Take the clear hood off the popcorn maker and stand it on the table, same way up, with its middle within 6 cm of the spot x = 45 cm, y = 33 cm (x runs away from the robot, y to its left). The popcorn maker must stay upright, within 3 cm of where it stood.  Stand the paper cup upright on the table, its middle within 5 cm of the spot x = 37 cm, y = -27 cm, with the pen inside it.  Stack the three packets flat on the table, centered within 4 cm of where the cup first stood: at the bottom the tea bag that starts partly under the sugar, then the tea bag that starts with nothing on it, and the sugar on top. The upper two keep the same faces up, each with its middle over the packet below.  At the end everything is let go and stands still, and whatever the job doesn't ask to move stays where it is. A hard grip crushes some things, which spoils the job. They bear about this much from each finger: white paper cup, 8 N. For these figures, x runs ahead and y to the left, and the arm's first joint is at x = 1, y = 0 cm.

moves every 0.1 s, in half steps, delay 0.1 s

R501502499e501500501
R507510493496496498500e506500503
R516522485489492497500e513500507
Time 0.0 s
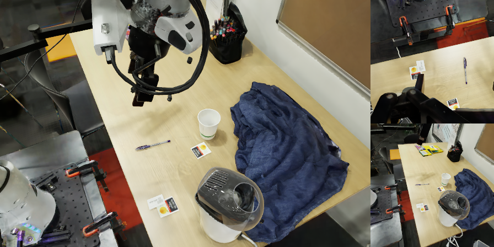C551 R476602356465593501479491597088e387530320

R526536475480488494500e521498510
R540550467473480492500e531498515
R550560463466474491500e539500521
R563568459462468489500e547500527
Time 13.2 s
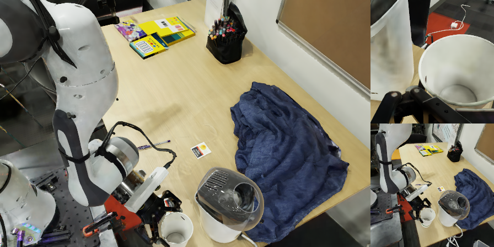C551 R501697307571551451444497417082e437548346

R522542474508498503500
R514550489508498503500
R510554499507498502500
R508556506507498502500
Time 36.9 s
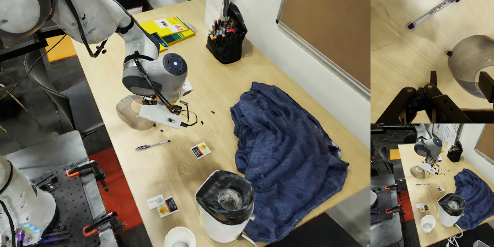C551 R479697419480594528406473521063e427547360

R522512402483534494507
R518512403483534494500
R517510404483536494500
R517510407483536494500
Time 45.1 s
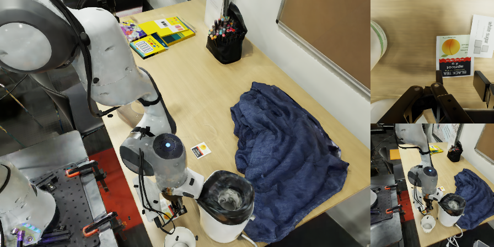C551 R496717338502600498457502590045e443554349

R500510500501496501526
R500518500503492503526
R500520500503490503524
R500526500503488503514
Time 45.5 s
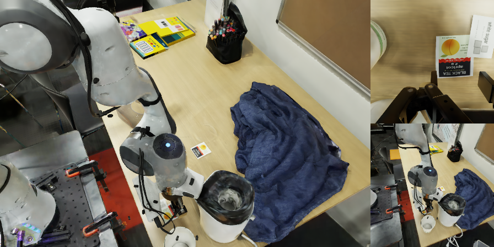C551 R496717338501600498457502590061e444554349

R503528497503490503505
R507528499504490502500
R511530497503492500500
R514530498503494500500
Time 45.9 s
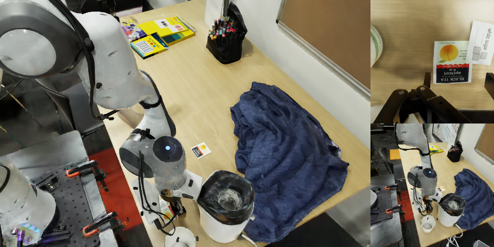C551 R494719338500600499454500589072e445555348

R516530499
R514524500
R516520502
R513516502
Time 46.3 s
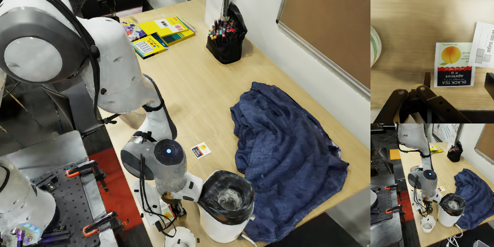C551 R494721338499600499453500588072e447556347

R513514502
R513514502
R514512500
R511512500
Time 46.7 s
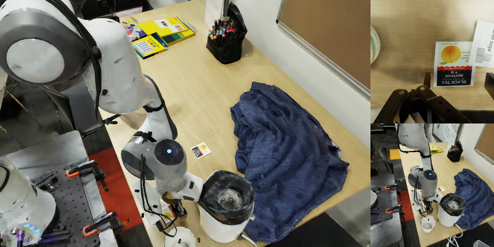C551 R495721338499600500452500588072e448557347

R507510499
R503506500
hold
hold
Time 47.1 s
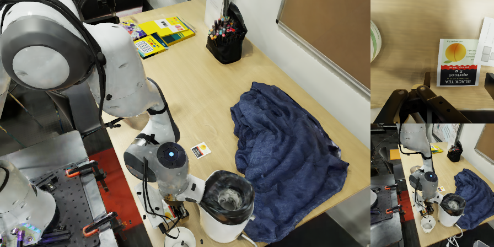C551 R496723338500600500452500587072e449558346

hold
hold
hold
hold
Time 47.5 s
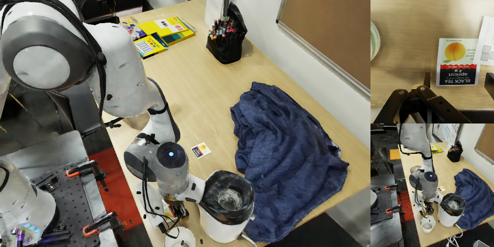C551 R496723338500600500452500588072e449558346

R499504501
R499510501
R499514501
R499518501
R497522500
R497526500
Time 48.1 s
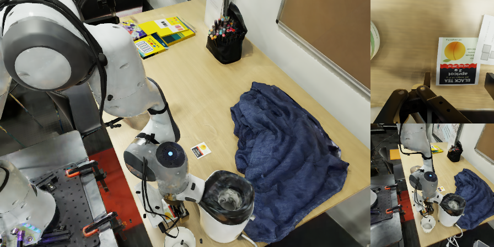C551 R496723338501600500452500588072e449559346

R496528501
R494528500
R493528501
R493528501
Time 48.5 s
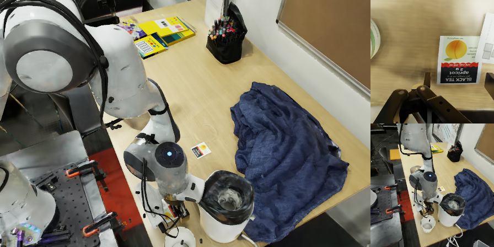C551 R497723338502600500452501588072e450559346

R492528500
R492528500
R492528500
R492528500
R492528500
R492528500
R492528500
R492528500
R492528500
R492528500
R493504501
R493480501
R480464508500508506500
R467448515500518506500
R447440525501528504500
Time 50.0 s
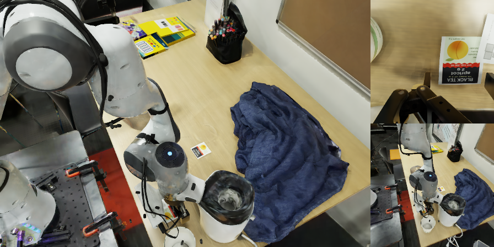C551 R497723337502600499453501588072e449558347

R427438531503536503500
R429446524504544504500
R442456511503550503500
R463466502503554503500
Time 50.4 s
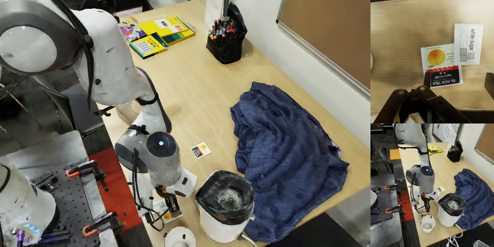C551 R491718341501600499469501595072e443554350

R475474499503556503500
R482480501503556503510
R482482504504556502510
R481482507506556503509
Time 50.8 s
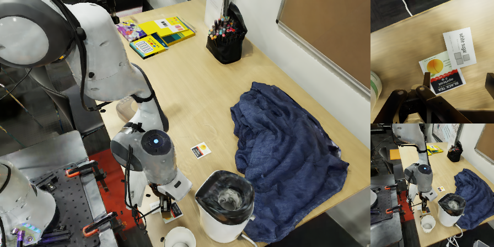C551 R489716340502600498498502600082e441552351

R484484507506558503500
R484484507504558504500
R486484508506558503500
R487486510506558503500
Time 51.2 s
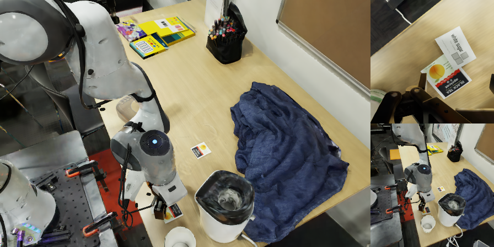C551 R488716339501600498521501598082e440552352

R487488510506558503500
R488488508506556503500
R491488508504556504500
R497496503504558504500
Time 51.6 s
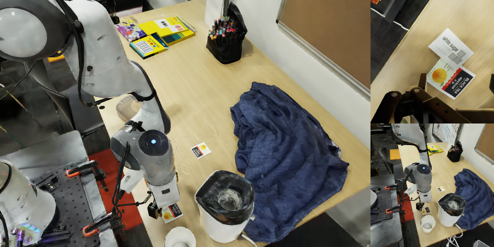C551 R488715339502600498547501588082e439552354

R504502496503558503500
R510512490504558502500
R517522486503558503500
R519528485504554504500
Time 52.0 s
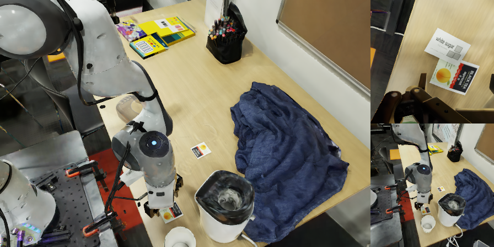C551 R489715338502600498569500572082e439553355

R520528486504552504500
R514522492504538504500
R511520495504530504500
R509518497504524504500
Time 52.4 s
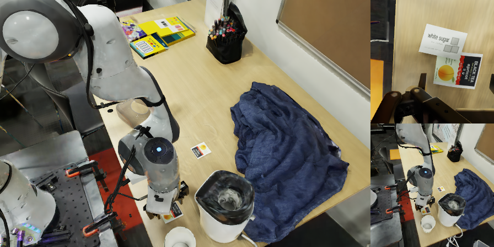C551 R491719335501600498584500555082e442556356

R506514500506518503500
R504516502504514502500
R501518504506510503500
R501520507504506504500
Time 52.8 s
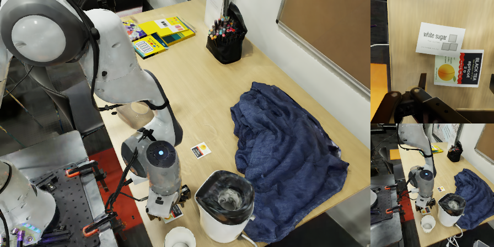C551 R492721334501600498587500549082e444558357

R503518506
R503514506
R501510507
R501506507
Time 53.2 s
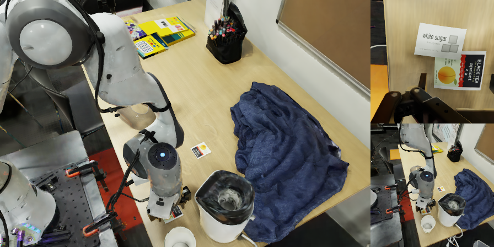C551 R492723334501600498587500549082e445560357

R501502507504504502500
R501500507504504502500
R500500506
R500500506
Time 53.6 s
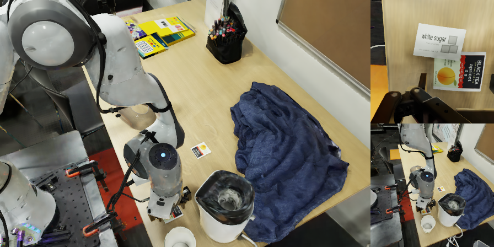C551 R492723335501600498587500549082e446560357

R498500504
R498500504
R498498504
R498498504
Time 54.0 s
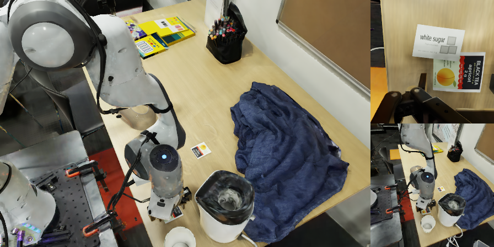C551 R492724335500600499588500548082e446560357

hold
hold
hold
hold
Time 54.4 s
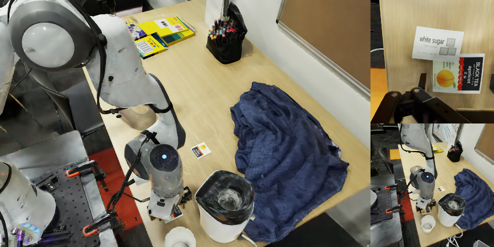C551 R492724335500600500588500548082e446560357

hold
R500504500
R499510501
R500514503
R501518499
R503520494
R503524492
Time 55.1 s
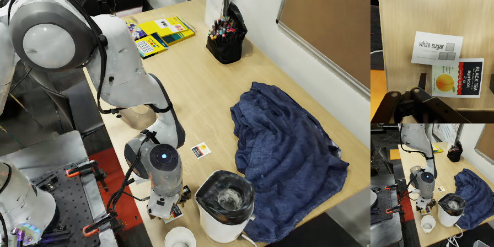C551 R492724337499600501588500547082e446561357

R505526490
R506522489
R507518487
R506514486497496497500
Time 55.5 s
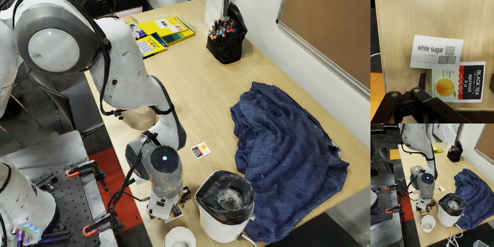C551 R492726337499600501589500546082e448562356

R505512487497496497500
R505510487496496498500
R503510486496496498500
R502510487496496498500
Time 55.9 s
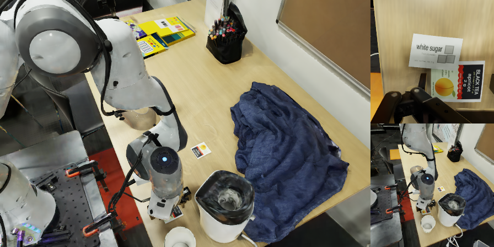C551 R492726337499600502588500547082e448562356

R502510487
R502510490
R499512493
R499512493
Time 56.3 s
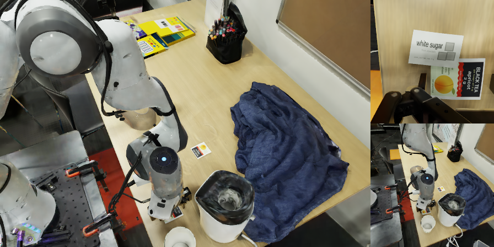C551 R493726336500600501588499548082e448562356

R497512494
R497512494
R497512494
R497512494
R497512494
R497512494
R497512494
R497512494
R497508494
R497504494497500503500
R497504494497500503472
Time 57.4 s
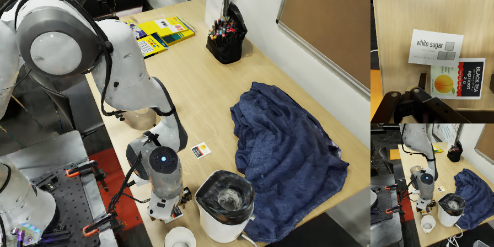C551 R493726336501600501588499548082e448562355

R497504494497500503472
R496502496498500504473
R500500500500500500484
R500500500500500500490
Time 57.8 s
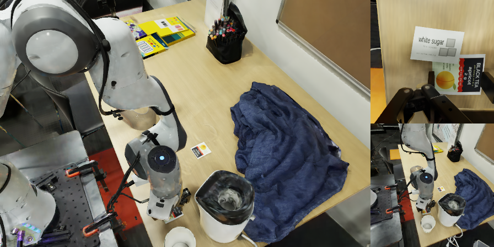C551 R493725335502600500588498548063e448561355

R500500500500500500490
R500500500500500500490
R500500500500500500514
R500500500500500500506
R500500500500500500506
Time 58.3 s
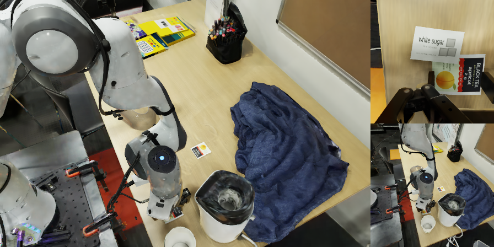C551 R492725335502600500588499548067e448561355

R501496501
R500500500
hold
hold
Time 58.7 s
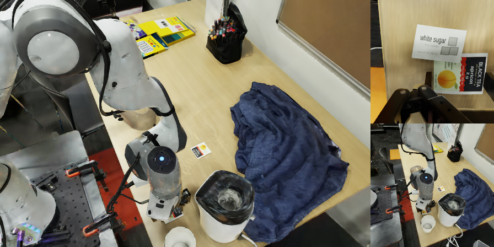C551 R492725334502600499588499548069e448561355

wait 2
R500500500500500503500
R500500503500500506500
R500502503
hold
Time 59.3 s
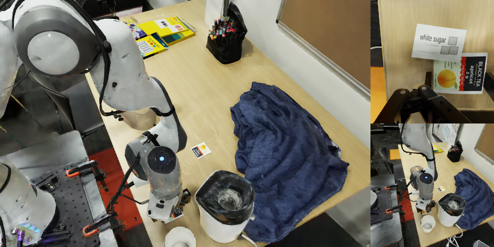C551 R493725334502600499587499549069e448561355

R496502504
R500500500500500500500
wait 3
R499494501500500503507
R497486503501498504507
R497486506501498504506
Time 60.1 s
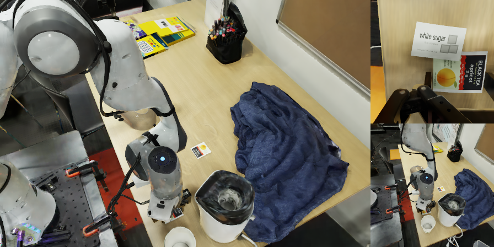C551 R493725334502600499587499549073e448562355

R494484511
R494488517
R492492518504502504500
R492494518504502504500
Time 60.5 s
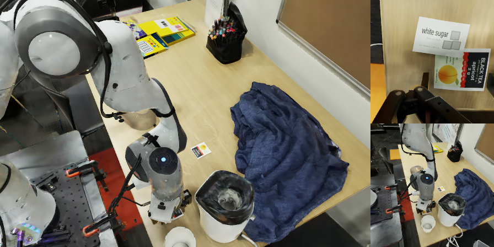C551 R493726333501600498586500550076e448562355

R492496518504502504500
R495494518504504504500
R495494518504504504500
R494494520504502504500
R492494518
R492494518
R494494517
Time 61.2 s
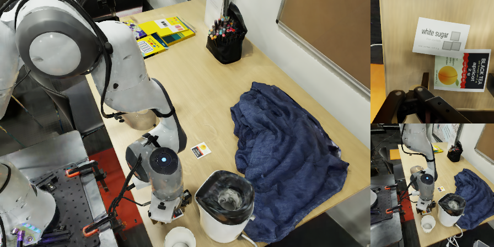C551 R493726333501600498586500550076e449562355

R494494517
R494494517
R493494515
R493494515
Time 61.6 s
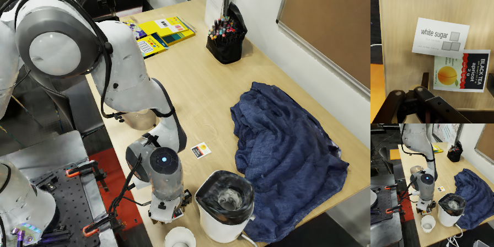C551 R493726333501600498586500551076e448562355

R493494515
R493494515
R493494515
R493492515
R491490517
R491490517504504504478
R491490517503504503478
R490492515504502504479
R500500500500500500490
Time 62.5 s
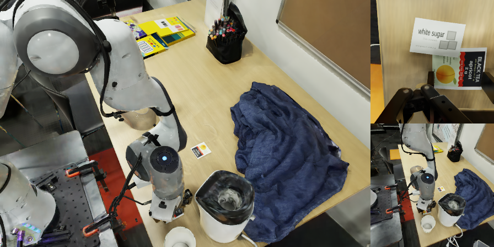C551 R494725334502600498586499550064e448562355

R500500500500500500490
R500500500500500500490
hold
R499488501
R497476503
R499460501501502501490
R499446501
R494432506504504504490
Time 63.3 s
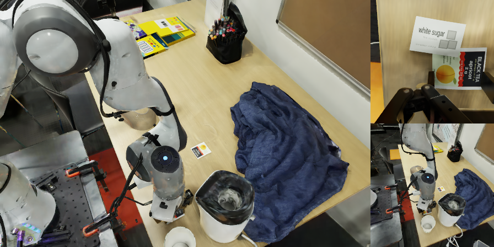C551 R495724332502600497586500551063e447561356

R488420511507504504490
R481430515508504503490
R477444516508504503490
R471460516508504503490
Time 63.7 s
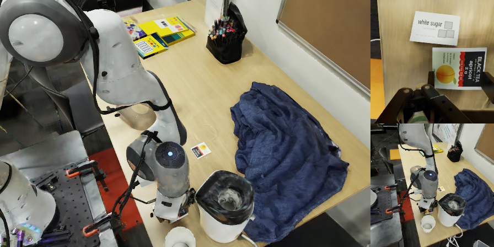C551 R497718332502600497586500551063e444558356

R471468513507504504490
R474472513506504503490
R477472514506504503490
R483474514
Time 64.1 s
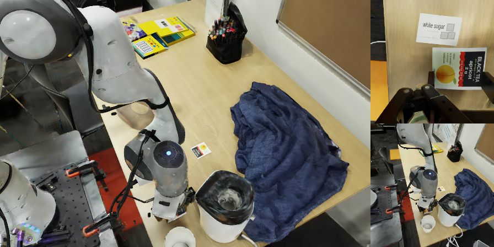C551 R496717332500600498587501550063e442556355

R493476513
R498484510
R501492504
hold
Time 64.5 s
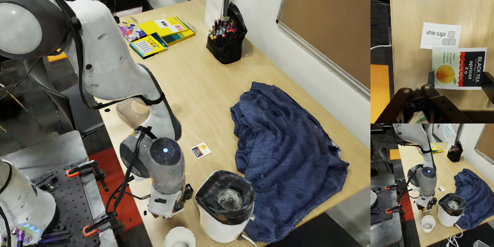C551 R494714334500600500587500549063e439553354

R503504497
R504506496
R504506496
R504506496
R504506496
R504506496
R503506497
R503506497
R505506520499490501490
R509504544500482500490
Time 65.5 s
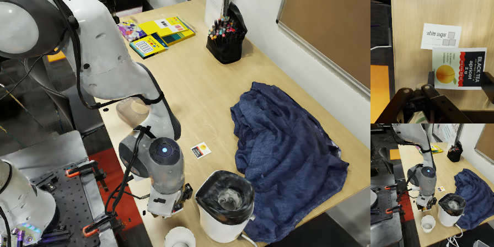C551 R493713334500600500587500549063e439552354

R511504572500474500490
R512504591500470500490
R514506599500468500490
R517506597499466499490
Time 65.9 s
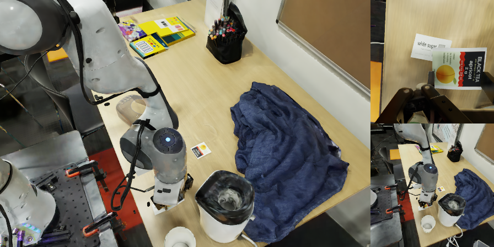C551 R495713342500600500580500560063e438552357

R524508593500462500490
R530508590500460500490
R536508587500458500490
R542508587500456500490
